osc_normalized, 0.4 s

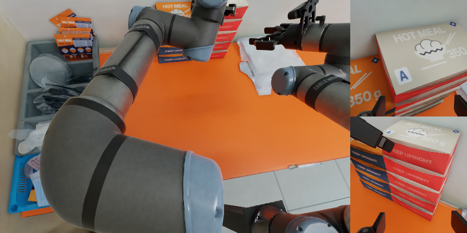R 652 -348 279, 69 40 -61, 50 -87 0, 86. L 763 -204 293, 62 -36 -70, -38 -92 13, 87. Camera 187 83 770, 36 -15 -92, -17 -98 9

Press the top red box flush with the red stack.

[0.000, 0.000, 0.000, 0.000, 0.000, 0.000, -0.98, -0.363, 0.064, 0.254, 0.048, -0.163, -0.109, -1.00]
